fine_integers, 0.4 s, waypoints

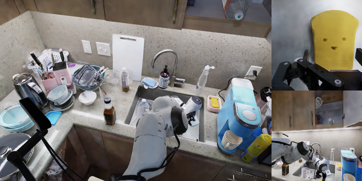R 687 -81 -144, -1 13 -99, 100 5 0, 87. Camera -107 -10 977, 67 23 -70, 33 -95 0
68716,-8146,-14422,-20916,-22081,-1396,8704

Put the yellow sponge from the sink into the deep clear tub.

68633,-8091,-14261,-20929,-22045,-1431,8743
